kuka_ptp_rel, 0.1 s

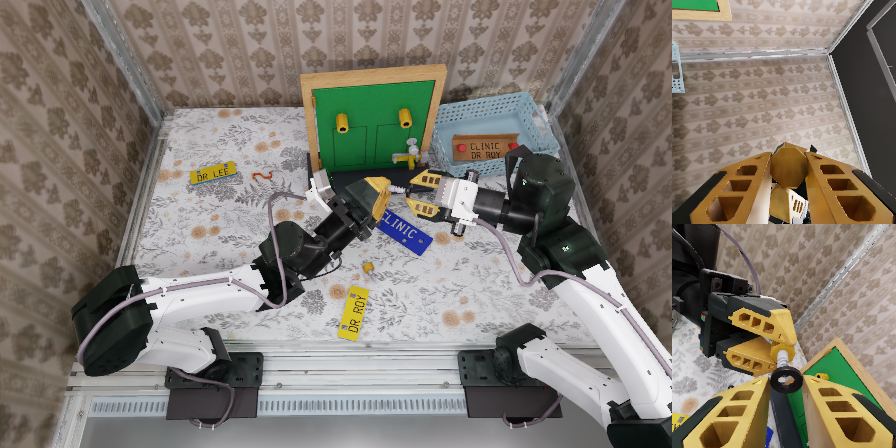R joints 25 48 54 -16 -43 -43, 207 -88 369, 38 91 -15, 79 -24 57, 23. L joints -63 74 38 55 -11 -86, 222 -38 361, 61 -73 31, -20 24 95, 23. Camera -181 22 950, 49 3 -87, 0 -100 -3

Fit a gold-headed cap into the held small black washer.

R: PTP_REL {A1 0.05, A2 0.00, A3 -0.01, A4 0.02, A5 0.07, A6 0.03}
R: GRIP(0.0)
L: GRIP(0.0)
